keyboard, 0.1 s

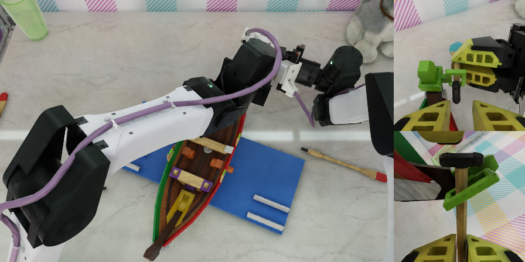R 129 616 513, -91 -5 40, 26 -84 48, 6. L 102 575 442, 30 56 77, 91 6 -40, 19. Camera 714, -2 89 46, 100 2 0

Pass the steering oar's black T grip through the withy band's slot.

R> x6 L> d1 f2 w2
